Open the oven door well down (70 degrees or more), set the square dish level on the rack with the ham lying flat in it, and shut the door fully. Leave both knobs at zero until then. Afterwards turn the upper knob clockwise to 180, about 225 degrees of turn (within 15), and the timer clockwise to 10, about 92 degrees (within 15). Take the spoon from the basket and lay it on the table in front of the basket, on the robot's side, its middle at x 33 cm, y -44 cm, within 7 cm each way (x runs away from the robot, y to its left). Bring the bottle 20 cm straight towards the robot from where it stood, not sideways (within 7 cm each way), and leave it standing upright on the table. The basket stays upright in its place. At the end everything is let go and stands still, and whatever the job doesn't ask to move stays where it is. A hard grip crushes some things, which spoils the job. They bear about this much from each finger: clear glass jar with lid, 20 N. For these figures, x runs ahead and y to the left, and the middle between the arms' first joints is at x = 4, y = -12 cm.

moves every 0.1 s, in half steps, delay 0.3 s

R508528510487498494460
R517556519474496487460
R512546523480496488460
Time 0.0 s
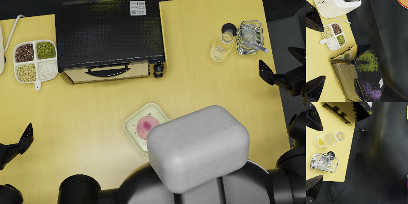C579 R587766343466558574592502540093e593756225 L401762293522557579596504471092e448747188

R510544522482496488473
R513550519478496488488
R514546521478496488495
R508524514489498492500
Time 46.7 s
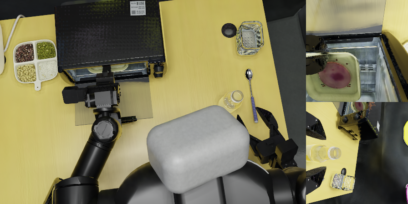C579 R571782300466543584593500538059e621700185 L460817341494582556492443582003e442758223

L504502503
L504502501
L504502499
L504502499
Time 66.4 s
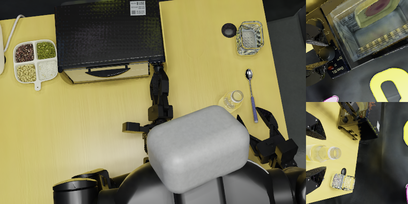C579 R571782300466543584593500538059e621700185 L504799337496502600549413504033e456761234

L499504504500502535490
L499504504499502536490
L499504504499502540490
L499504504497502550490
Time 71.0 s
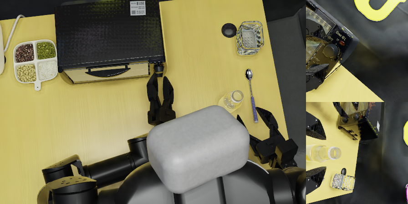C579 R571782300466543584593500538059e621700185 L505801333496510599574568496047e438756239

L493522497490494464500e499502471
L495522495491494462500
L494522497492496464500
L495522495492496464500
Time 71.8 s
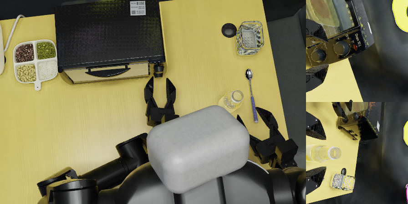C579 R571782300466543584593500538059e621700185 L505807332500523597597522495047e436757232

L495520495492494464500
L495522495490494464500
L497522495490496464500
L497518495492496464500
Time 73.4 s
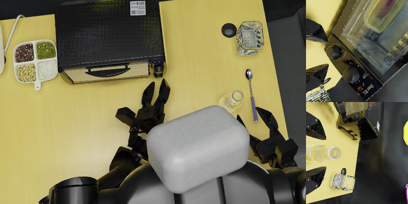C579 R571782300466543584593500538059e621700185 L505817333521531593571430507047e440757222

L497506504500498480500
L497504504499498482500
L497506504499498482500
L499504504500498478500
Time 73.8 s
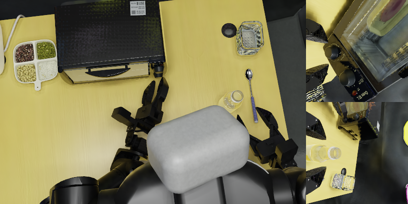C579 R571782300466543584593500538059e621700185 L505817334524527593561421507047e441758221

L497504504498498475500
L498504502499498486500
L497502504499498482500
L499504504500498469500
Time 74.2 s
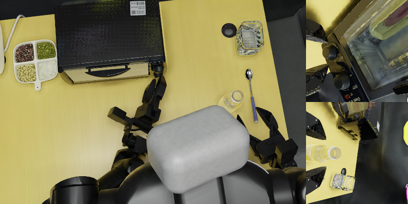C579 R571782300466543584593500538059e621700185 L505817335527523594548413507047e442758221

L498506502500498476500
L498506502500498476500
L500504502500498467500
L495504503499496463500
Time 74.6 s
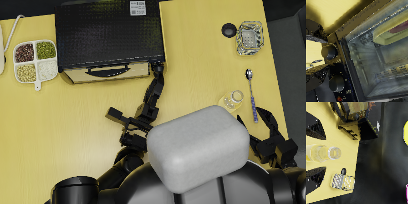C579 R571782300466543584593500538059e621700185 L504817336529518594535407507047e442758220

L496504501499496461500
L498506500500498478500
L496508497
L498504498
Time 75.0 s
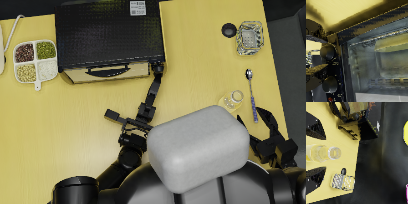C579 R571782300466543584593500538059e621700185 L505817337531509595508401507047e444759221

hold
hold
L500502498498500500460
L500502498498500500460
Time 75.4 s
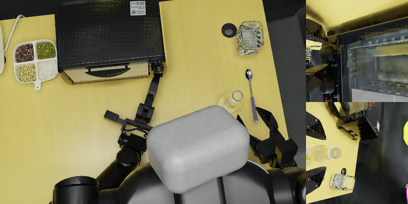C579 R571782300466543584593500538059e621700185 L504817337531508595506400507047e445759221

L500500498500500500462
L500500498500500500467
L500500500500500500467
L500502500500500500467
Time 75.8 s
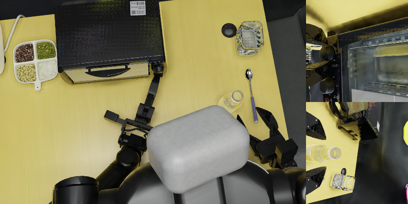C579 R571782300466543584593500538059e621700185 L504818337531508595505400507034e445759221

L500502498499502516490
L500500500498502532490
L500500500499502540490
L500500500499502540490
L500500500499504538490
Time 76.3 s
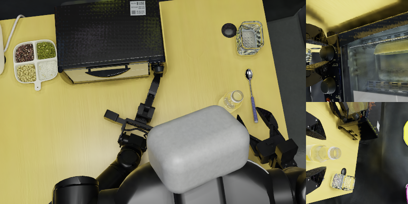C579 R571782300466543584593500538059e621700185 L504818337531511595513401507034e445759220

L500500500497504538490
L500502500499502540490
L500500500499502540490
L500502500499504540490
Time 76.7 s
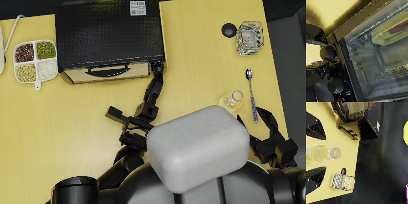C579 R571782300466543584593500538059e621700185 L504818337527522594544411508034e443758221

L500502500499504538490
L500502500499502538490
L500502502497502540490
L500500502497504540490
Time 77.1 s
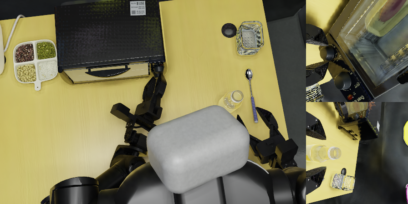C579 R571782300466543584593500538059e621700185 L504818337522529593566425507033e441758223

L500500502499504540490
L500502502499504540490
L500502502499504540490
L500500502499504540490
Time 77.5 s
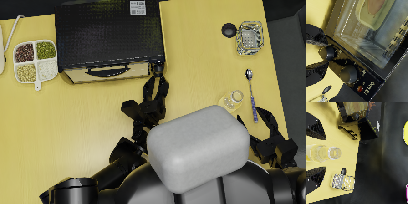C579 R571782300466543584593500538059e621700185 L504818337514536592586450507033e439758227

L500500502499504540490
L500500502499504540490
L500502502499502540490
L500500502499502540490
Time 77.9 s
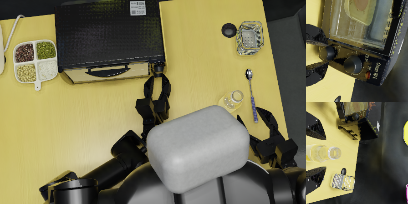C579 R571782300466543584593500538059e621700185 L504818337506539592596473505033e439758231

L500500502497502540490
L500500502498502524490
L499500504501502508490
L497502504
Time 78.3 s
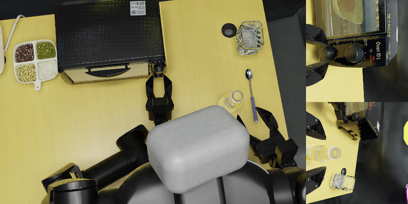C579 R571782300466543584593500538059e621700185 L504818337496541591600502504033e440758235

hold
hold
hold
hold
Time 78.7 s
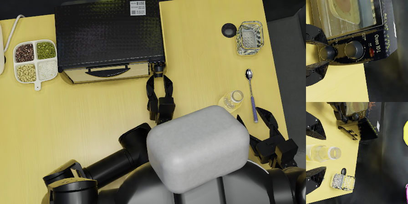C579 R571782300466543584593500538059e621700185 L504818337494541591600509503033e440758237

hold
L498502502500500500517
L498502502500500500517
L498502502500500502516
L499498504500500500507
L499498504
hold
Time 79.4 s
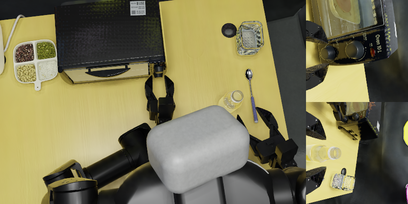C579 R571782300466543584593500538059e621700185 L504818337494541591600509503047e440758237

hold
hold
L504490491499506516522
L510482479498512530522
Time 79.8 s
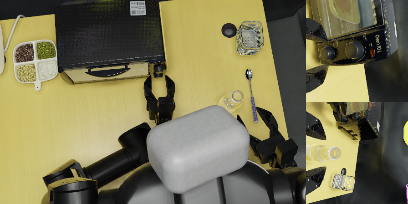C579 R571782300466543584593500538059e621700185 L504818337494541591600509503049e440758237

L519474475498516532517
L521474473498518532506
L519474475498518534500
L519476475498518534500
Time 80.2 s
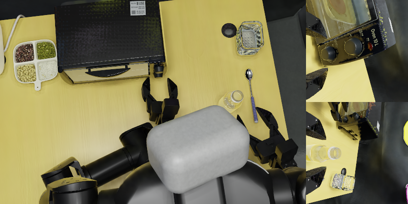C579 R571782300466543584593500538059e621700185 L505816334493541591597526496069e438757239

L519474475498518534500
L517474475500516535500
L515484484501510518500
L513494494e505504493
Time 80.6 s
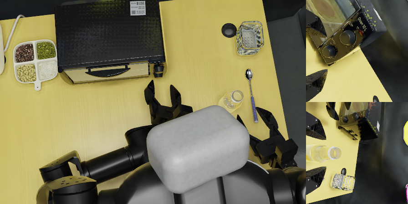C579 R571782300466543584593500538059e621700185 L507811329493541591586549484070e437756242

L504498499e504502491
L501500496
L503500496
hold
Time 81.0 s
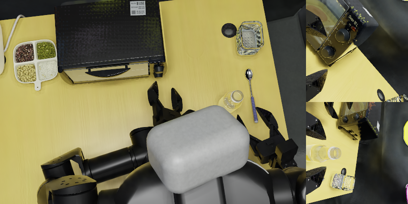C579 R571782300466543584593500538059e621700185 L509809327494540591581556481070e438756243

hold
hold
hold
hold
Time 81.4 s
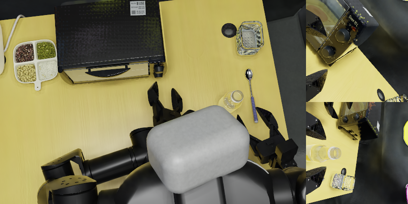C579 R571782300466543584593500538059e621700185 L509809327494540591581556481070e438756243

hold
hold
hold
hold
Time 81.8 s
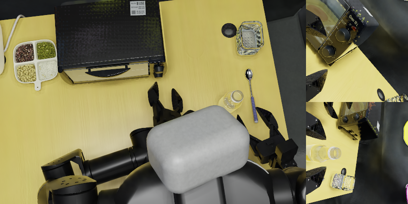C579 R571782300466543584593500538059e621700185 L509809327494540591581556481070e438756242

hold
hold
hold
hold
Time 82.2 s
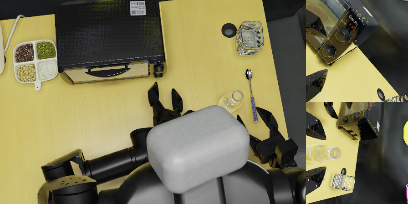C579 R571782300466543584593500538059e621700185 L509809327494540591581556481070e438756242

hold
hold
hold
hold
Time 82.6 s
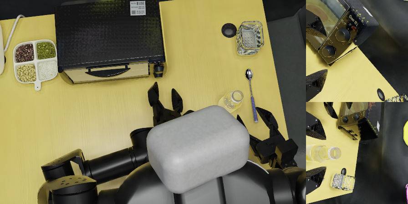C579 R571782300466543584593500538059e621700185 L509809327494540591581556481070e438756242

done
